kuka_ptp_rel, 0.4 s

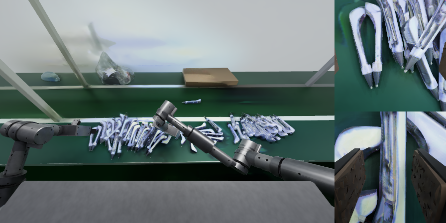R joints 144 -118 -112 -67 -5 103 81, 500 -19 50, 37 -20 -91, -49 -87 -1, 34. L joints 94 112 -85 -135 8 95 -11, 430 442 171, 53 2 -85, 0 -100 -2, 78. Torso joints 199. Base. Camera 84 1 695, 69 0 -73, 0 -100 0

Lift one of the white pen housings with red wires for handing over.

R: PTP_REL {A1 -0.86, A2 -0.19, A3 -0.73, A4 2.07, A5 -0.15, A6 -2.59, A7 0.75}
R: GRIP(29.7)
